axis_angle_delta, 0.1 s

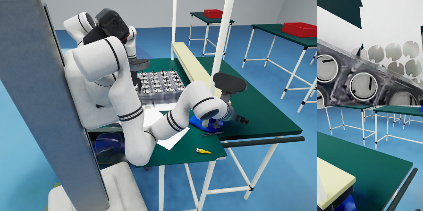R 426 -314 204, 77 24 -58, 30 -95 0, 62. L 208 239 94, 1 0 -100, -100 -9 -1, 62. Camera -70 -654 629, 36 73 -58, 90 -44 0

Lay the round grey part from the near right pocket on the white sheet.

left position: -0.2 0.0 -0.3; rotation: -0.25 0.69 0.68 0.5
